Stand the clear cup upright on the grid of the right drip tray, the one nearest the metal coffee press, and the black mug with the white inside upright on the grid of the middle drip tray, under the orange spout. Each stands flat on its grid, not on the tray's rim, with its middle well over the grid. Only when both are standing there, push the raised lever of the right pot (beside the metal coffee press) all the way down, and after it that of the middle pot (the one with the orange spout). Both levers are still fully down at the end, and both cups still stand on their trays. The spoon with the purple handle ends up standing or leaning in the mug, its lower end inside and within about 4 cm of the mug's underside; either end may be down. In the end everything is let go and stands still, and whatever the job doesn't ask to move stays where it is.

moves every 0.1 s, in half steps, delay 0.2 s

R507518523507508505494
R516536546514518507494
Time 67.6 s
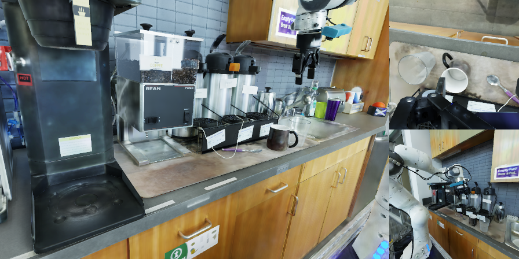C517 R598515451516598512428520434087e634445333

R520548557519522510495
R528558568520524510494
R530562574523526512493
R528556568522526510493
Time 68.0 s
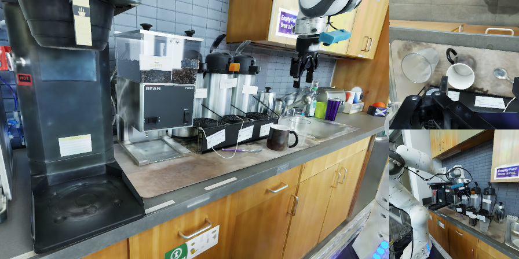C517 R600519458513598517421520442080e633444335

R528558568522526510492
R529558572523528512494
R526554566522526510495
R529556570522526510493
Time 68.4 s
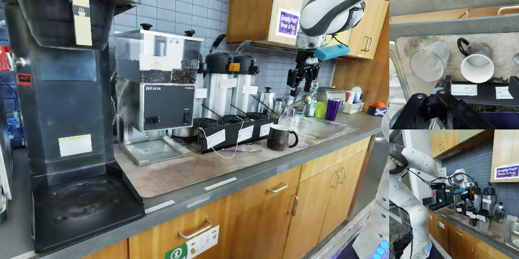C517 R603528468510596526413521455068e630443339

R529558572525526511493
R528554566522524510495
R528558568522526510494
R528554568522526510494
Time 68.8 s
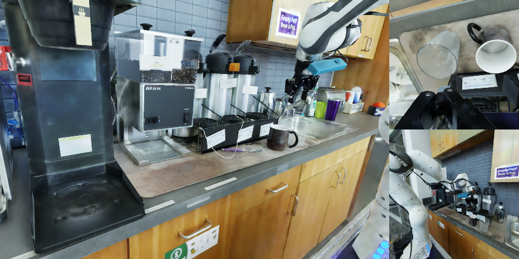C517 R607536478508593535407520469061e627441345

R526552564520524510495
R520538547516518507500
R518532539514514507494
R516524536513512505493
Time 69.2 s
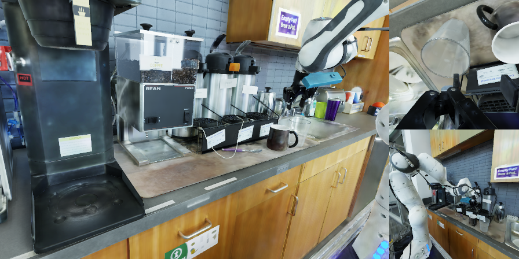C517 R610543487509590542403517482055e624441353

R516520536513512505495
R515520532511512506500
R512516528511510504500
R512514526509508502500
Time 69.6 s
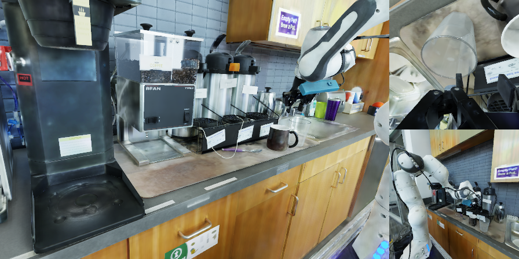C517 R611547491508589546402515489048e622441359

R511510524509506502500
R509508525509506502500
R510506527509506502500
R507504523509504502500
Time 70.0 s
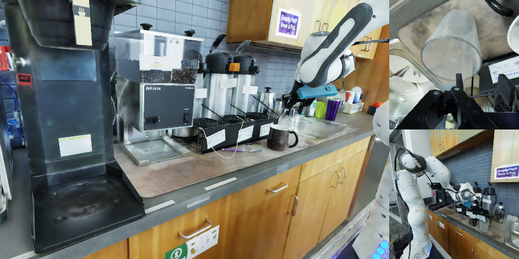C517 R612550494509587548401514493048e621441362

R506502519506502501500
R503498516
R503496514
R502494512
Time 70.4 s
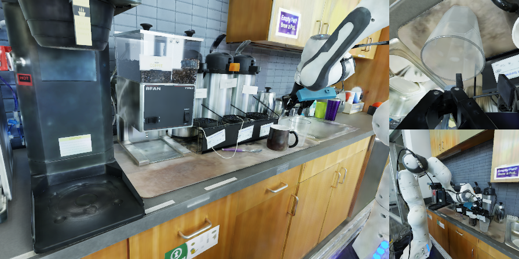C517 R613551495509587549401513495048e621441364

R502494510
R502496508
R501498506
hold
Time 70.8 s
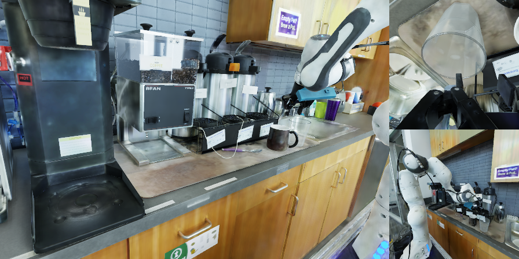C517 R613550496509586550401513495048e620441365

hold
hold
hold
hold
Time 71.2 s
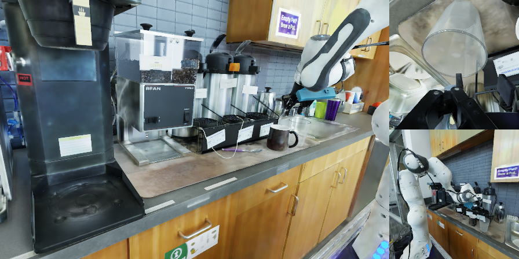C517 R613550497509586551401513495048e620441366

R498528502
R495556507
R495570505
R496574503
R498558502
R500540502
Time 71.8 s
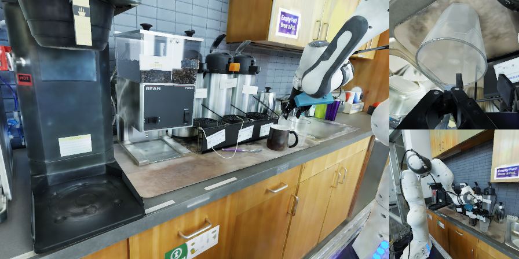C517 R613558497509586551401513495048e619442370

R501518504500502500460
R501504504500502500460
R501498504500502500460
R500496502500500500465
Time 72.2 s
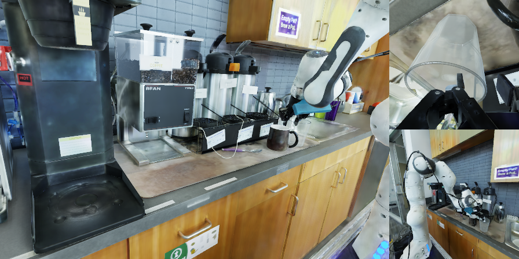C517 R612564497509586550401513496036e618443375

R502496502500500500475
R502498500500500500484
R502498500500500500494
R502498500500500500494
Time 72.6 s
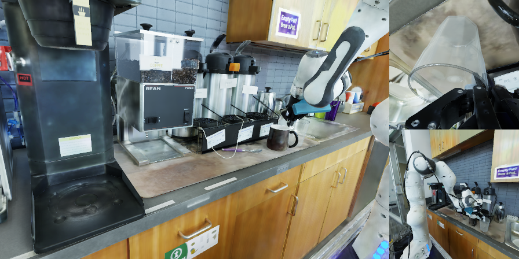C517 R612563497509586550401513496007e618444375

R502498500500500500494
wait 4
R500476498
R499452494
R480414502500494500494
R458384507500490498494
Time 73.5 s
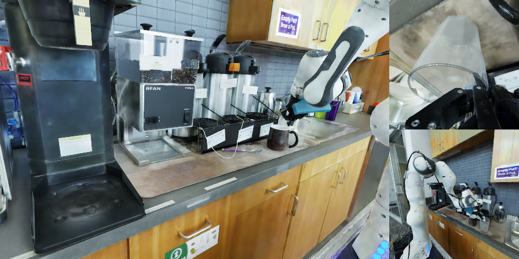C517 R613562498509586551401512496007e618443374

R439364511498486498494
R429358513495484497494
R430360515495484497494
R430366517496484499494
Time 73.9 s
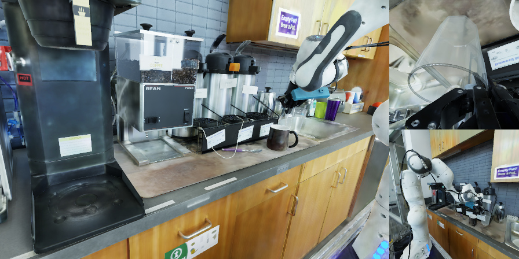C517 R607544503506585553401512491007e619442367

R422382528496482499494
R412398539496480499494
R410442547493482497494
R411482553493484497494
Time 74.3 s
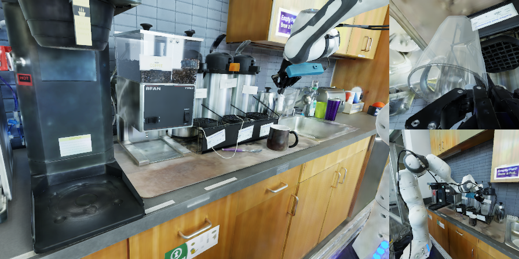C517 R596524507502584554402512483007e619441364

R415514561493486497494
R438526548493490497494
R444532546493492497494
R448532544496492499494
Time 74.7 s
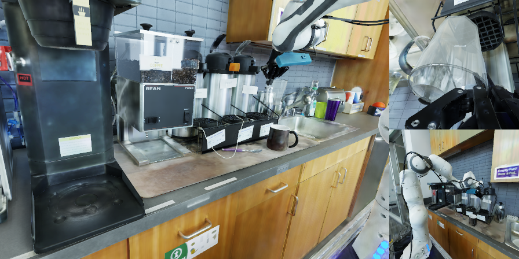C517 R584521514498585553404513476007e616442369

R447528542498492498494
R449526539498492498494
R454522534498494500494
R463516528
